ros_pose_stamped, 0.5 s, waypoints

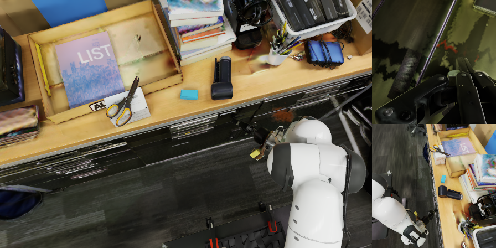R 599 -84 127, 73 64 -25, -1 38 92, 0. Camera 268 210 1340, 29 -6 -95, -23 -97 0
pose: {position: {x: 0.5988, y: -0.0845, z: 0.1267}, orientation: {x: 0.214, y: 0.762, z: 0.514, w: 0.332}}
gripper: {position: 0.0000}

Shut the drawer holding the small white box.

pose: {position: {x: 0.5595, y: -0.1132, z: 0.1490}, orientation: {x: 0.241, y: 0.743, z: 0.523, w: 0.342}}
gripper: {position: 0.0150}
